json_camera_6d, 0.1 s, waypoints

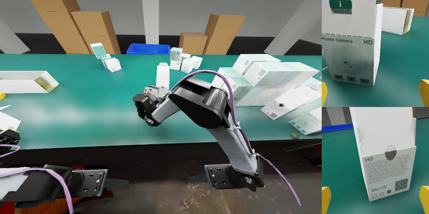R -31 -83 575, 30 -68 67, 95 28 -14, 92. L -729 135 387, -62 -55 57, 78 -49 38, 92. Camera 466, 2 -65 -76
{"right": {"position": [-0.031, -0.083, 0.575], "rotation": [0.099, -0.677, -0.729, 0.949, 0.285, -0.135], "gripper": 0.092}, "left": {"position": [-0.729, 0.135, 0.387], "rotation": [-0.072, -0.678, -0.732, 0.784, -0.492, 0.378], "gripper": 0.092}}

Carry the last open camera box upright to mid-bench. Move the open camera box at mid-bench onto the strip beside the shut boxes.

{"right": {"position": [-0.031, -0.076, 0.590], "rotation": [0.037, -0.711, -0.702, 0.955, 0.231, -0.184], "gripper": 0.093}, "left": {"position": [-0.743, 0.140, 0.385], "rotation": [-0.048, -0.694, -0.718, 0.780, -0.475, 0.407], "gripper": 0.093}}
